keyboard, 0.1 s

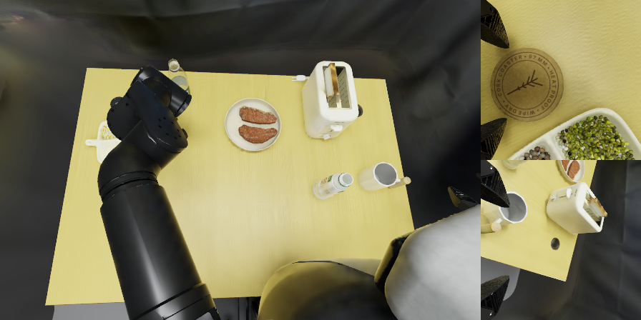R 644 622 137, -31 58 75, 92 -2 39, 92. L -199 872 342, -1 100 -2, -88 0 47, 92. Camera 866, 7 96 28, 100 -7 0

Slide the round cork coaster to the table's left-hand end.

L> a1 s1
